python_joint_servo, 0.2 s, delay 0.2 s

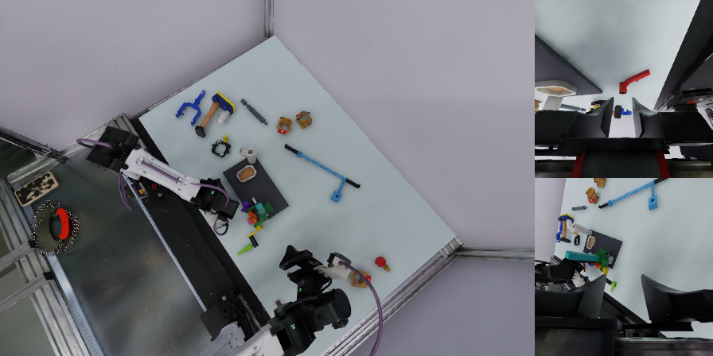R joints -11 65 52 -37 -42 -4, 279 -241 191, 58 57 -58, 35 -82 -45, 71. L joints -59 105 64 -61 -11 45, 173 126 45, 7 25 -97, -97 26 -1, 35. Camera 217 -169 955, 15 21 -97, 81 -59 0
right.servo_j([-0.184, 1.142, 0.912, -0.646, -0.732, -0.075])
right.gripper.move(0.071)
left.servo_j([-1.037, 1.833, 1.123, -1.058, -0.194, 0.782])
left.gripper.move(0.035)

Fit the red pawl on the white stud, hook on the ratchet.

left.servo_j([-1.006, 1.860, 1.061, -0.959, -0.180, 0.778])
left.gripper.move(0.036)
